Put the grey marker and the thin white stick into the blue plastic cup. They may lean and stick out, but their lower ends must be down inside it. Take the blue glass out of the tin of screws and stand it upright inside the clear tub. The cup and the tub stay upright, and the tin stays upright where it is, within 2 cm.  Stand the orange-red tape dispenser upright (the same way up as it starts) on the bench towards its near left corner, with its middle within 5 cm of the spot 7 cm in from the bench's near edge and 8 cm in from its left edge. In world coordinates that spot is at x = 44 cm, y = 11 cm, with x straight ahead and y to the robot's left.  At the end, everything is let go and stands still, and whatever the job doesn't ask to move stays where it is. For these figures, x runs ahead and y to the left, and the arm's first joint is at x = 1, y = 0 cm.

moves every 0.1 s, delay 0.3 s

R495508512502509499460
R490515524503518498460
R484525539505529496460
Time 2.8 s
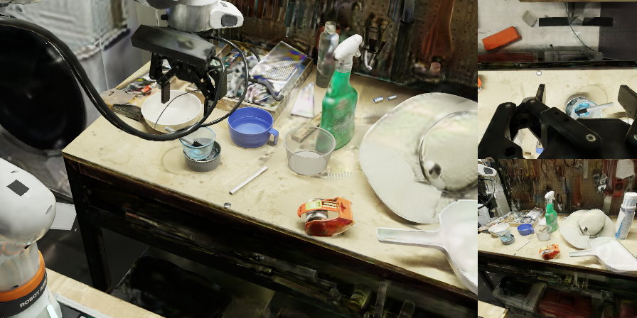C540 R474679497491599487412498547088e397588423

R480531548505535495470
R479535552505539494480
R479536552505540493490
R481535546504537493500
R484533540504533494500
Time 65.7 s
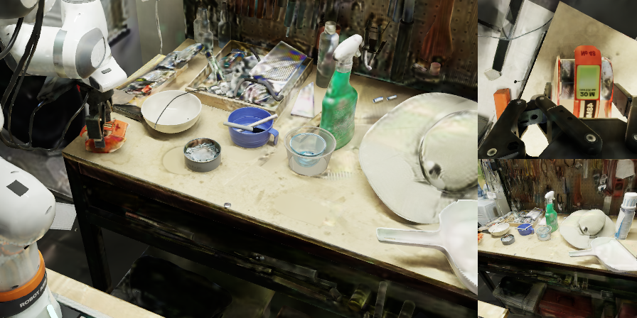C540 R422730546500600500506500600083e403590454

R495433494
R493447493499497502500
R493459493499497502500
R493475494499497503500
R493486494499498504500
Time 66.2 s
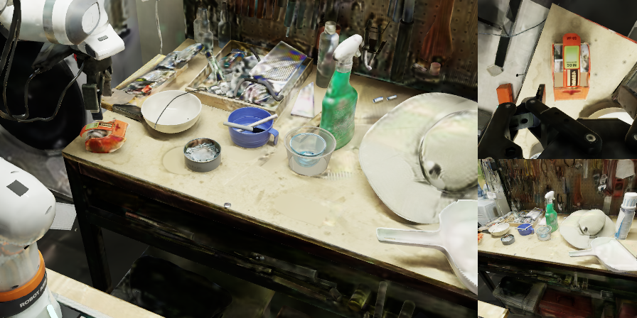C540 R423708547503600501508499600088e396588444

R493492495499498504500
R493495495499498504500
R493495496499497504500
R493495496499497504500
R494495496499498503500
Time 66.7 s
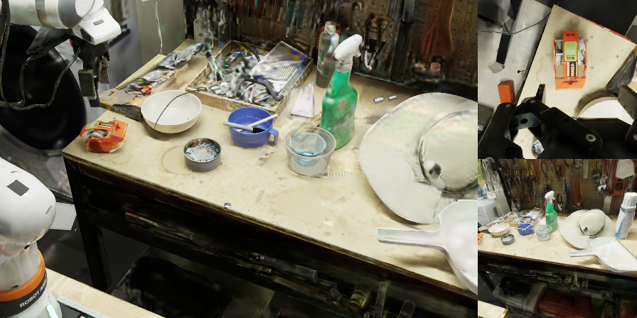C540 R423703546503600501508499600088e394588440

R496495498
R498497499
hold
hold
hold
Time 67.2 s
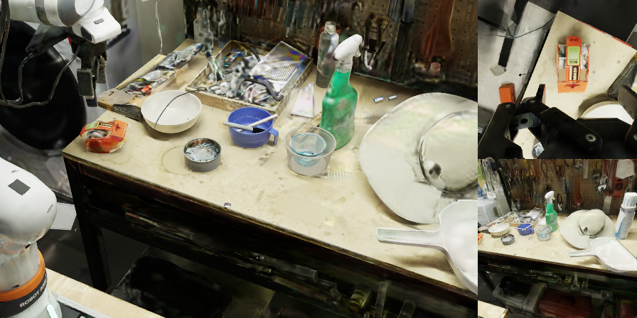C540 R421702545500600500506500600088e394588439

hold
hold
hold
hold
hold
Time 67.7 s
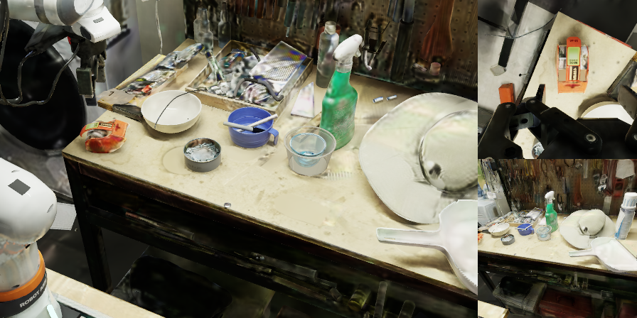C540 R421702545500600500505500600088e393588439

hold
hold
hold
hold
hold
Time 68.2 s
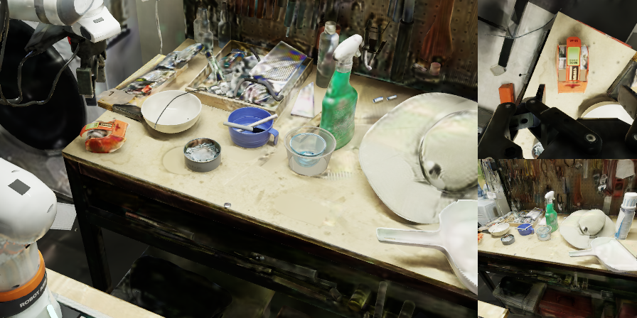C540 R421702545500600500505500600088e393588439

hold
hold
hold
hold
hold
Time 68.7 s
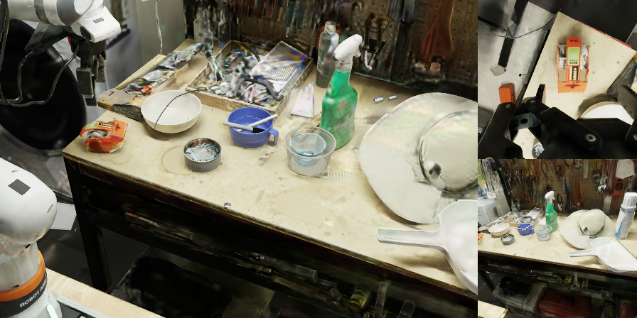C540 R421702545500600500505500600088e393588439

done
